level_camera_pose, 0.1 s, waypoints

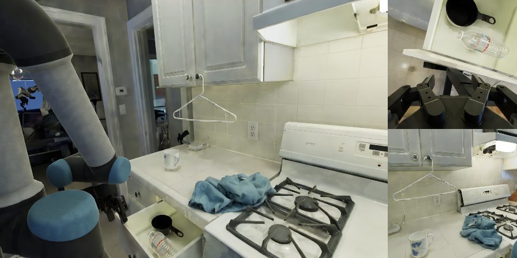R -310 461 618, 22 97 -7, 84 -23 -49, 69. Camera 443, -1 21 98, 100 6 0
R423615405522597493584477451069

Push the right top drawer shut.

R416626406522597504567488427069
